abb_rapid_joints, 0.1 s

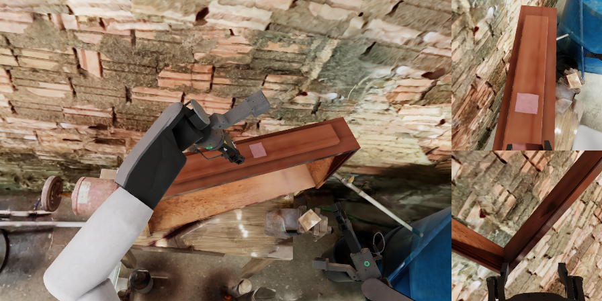R joints 54 88 -103 -113 -46 42 -39, 451 -295 284, 93 33 17, -34 55 76, 70. L joints -112 26 98 -63 -64 54 -56, 570 30 424, 23 -51 -83, -92 -40 0, 46. Camera 158 180 1179, 47 -14 -87, -6 -99 13
T_ROB_R: MoveAbsJ [53.6,87.8,-103.3,-112.7,-45.6,42.3,-39.3], vmax, fine, tool0;
T_ROB_R: g_MoveTo 70.0;
T_ROB_L: MoveAbsJ [-112.5,25.6,98.3,-62.6,-63.9,53.7,-55.8], vmax, fine, tool0;
T_ROB_L: g_MoveTo 46.1;

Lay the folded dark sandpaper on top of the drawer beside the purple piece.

T_ROB_L: MoveAbsJ [-112.8,23.5,102.2,-58.2,-62.7,48.6,-60.6], vmax, fine, tool0;
T_ROB_L: g_MoveTo 35.7;
